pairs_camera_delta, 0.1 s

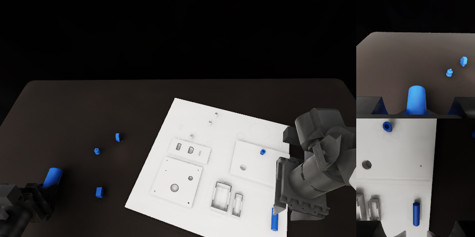R 228 205 452, 3 53 85, 95 23 -18, 34. L -327 176 529, 0 -58 82, 100 -2 -1, 29. Camera 559, -1 -59 -80

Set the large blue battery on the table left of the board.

R: position x=+0 y=+0 z=+0 grip=-1 | L: position x=-1 y=+4 z=+3 rotation rx=+1.0 ry=-0.3 rz=+0.2 grip=-29
